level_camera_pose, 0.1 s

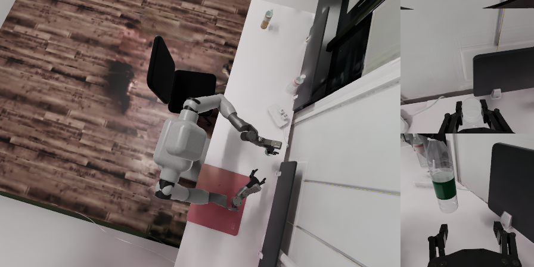R 412 1299 -60, 74 21 64, 65 1 -76, 72. L 500 1197 98, 85 42 -31, -35 1 -94, 29. Camera 1486, 0 99 17, 100 0 0
R603825235574521564565501424072 L625799274585542469465501406029

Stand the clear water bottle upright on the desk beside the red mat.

R604825242570518568570500428072 L622801265583542463459500409000
